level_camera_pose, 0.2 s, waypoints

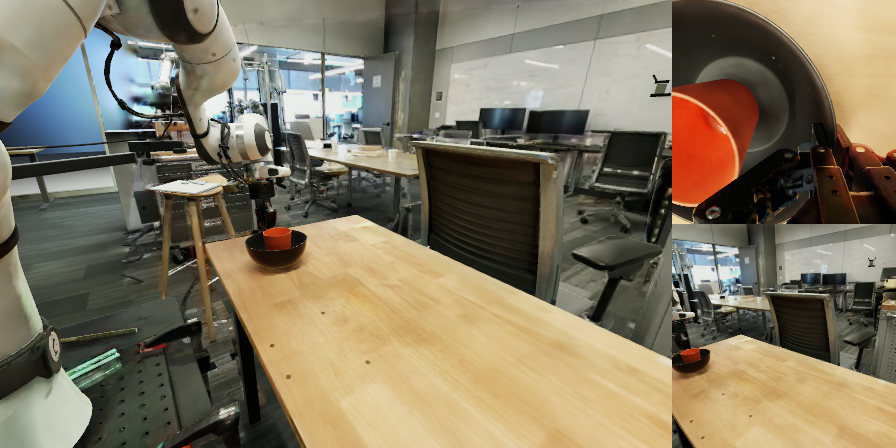R -204 344 867, 11 98 -19, -51 22 83, 5. Camera 395, 0 33 94, 100 0 0
R449586467511598481449522583005

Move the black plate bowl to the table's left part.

R449586467511598482448521583003
